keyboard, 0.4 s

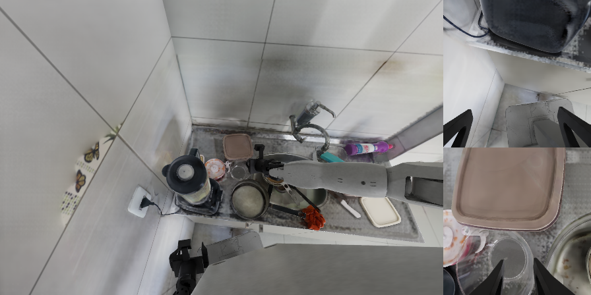R 145 804 358, -36 78 51, 93 30 20, 32. L -125 778 -19, -8 76 64, 99 -1 13, 89. Base. Head -15 61. Camera 1035, 0 87 49, 100 0 0

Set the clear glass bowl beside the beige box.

R> d2 f9 w5 z6 L> x1
